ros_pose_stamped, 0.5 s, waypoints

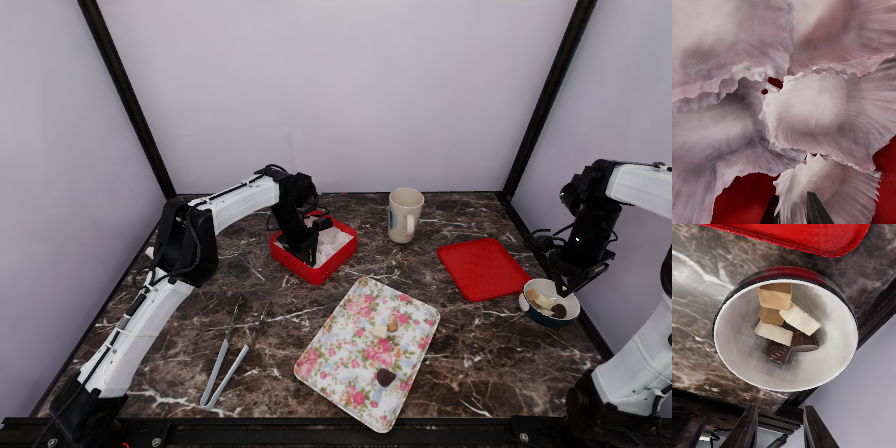R 246 -471 115, -17 -5 -98, 43 -90 -3, 32. L 411 78 24, -14 -31 -94, -63 -70 33, 18. Camera -171 -3 652, 76 1 -65, 0 -100 -1
right_pose: {position: {x: 0.2455, y: -0.4715, z: 0.1151}, orientation: {x: 0.971, y: 0.223, z: -0.091, w: 0.007}}
right_gripper: {position: 0.0315}
left_pose: {position: {x: 0.4106, y: 0.0777, z: 0.0239}, orientation: {x: 0.923, y: -0.343, z: -0.011, w: 0.175}}
left_gripper: {position: 0.0182}

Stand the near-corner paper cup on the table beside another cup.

right_gripper: {position: 0.0307}
left_pose: {position: {x: 0.4117, y: 0.0771, z: 0.0267}, orientation: {x: 0.922, y: -0.343, z: -0.009, w: 0.178}}
left_gripper: {position: 0.0031}
